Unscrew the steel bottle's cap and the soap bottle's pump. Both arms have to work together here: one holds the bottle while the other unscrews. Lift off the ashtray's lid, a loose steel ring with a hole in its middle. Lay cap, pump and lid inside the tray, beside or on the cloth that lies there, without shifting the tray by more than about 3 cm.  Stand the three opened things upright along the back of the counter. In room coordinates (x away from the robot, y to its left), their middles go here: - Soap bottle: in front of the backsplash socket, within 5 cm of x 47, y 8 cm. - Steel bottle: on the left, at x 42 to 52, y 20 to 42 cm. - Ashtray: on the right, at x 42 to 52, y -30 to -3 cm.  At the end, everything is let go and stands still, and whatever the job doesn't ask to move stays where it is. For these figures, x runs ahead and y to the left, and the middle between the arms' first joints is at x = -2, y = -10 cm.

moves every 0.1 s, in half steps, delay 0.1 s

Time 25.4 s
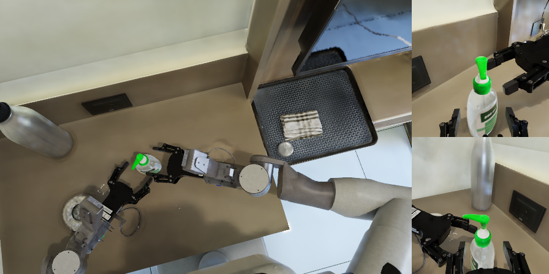C575 R468706290405525520521500598058e610688261 L461716287554520582583501445070e425690151

R477508504 L514508523
R481506505 L510506520
R481506505 L509508518
R483504505 L509508516
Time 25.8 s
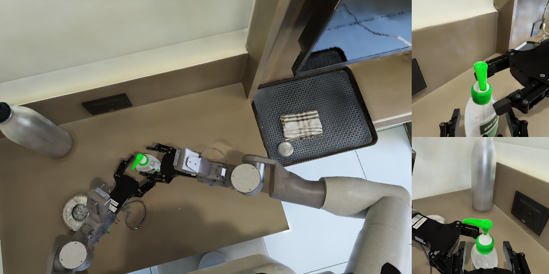C575 R464708291405525520521500598058e606690262 L464717291554520582583501445070e425694155

R487504504e487514495 L508506512
R493502503e493510495 L503506507
R498502500500500502460 L500504502498500500460
R500502500500500500460 L498506500498500500460
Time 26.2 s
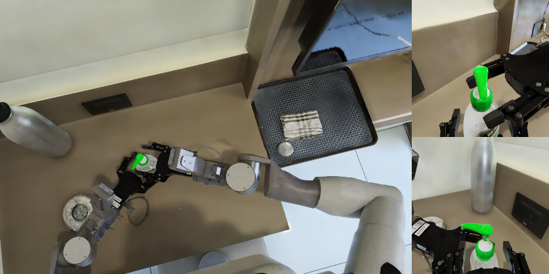C575 R462708291405524521521499598037e604692262 L465718293554520582583500445055e425695157

R502504498498500500460 L500504500498500500460
R500502500498500500473 L498504500500500500460
R500502500498500500473 L498504500500500500460
R500502498500500500473 L498504500498500500460
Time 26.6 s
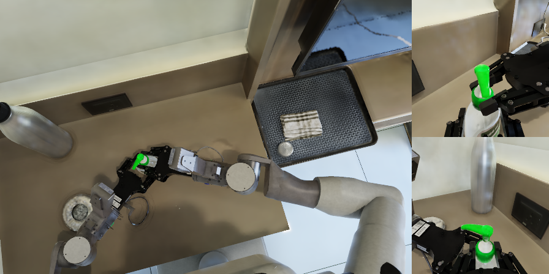C575 R462708291405524520521500598028e604692262 L465718293554520582583500445052e425695157

R500502498500486500490 L500502500498510500490
R500502498500472500490 L500502498500520500490
R502500498500466500490 L500502500500524502490
R502500500500466498490 L500502500500524502490
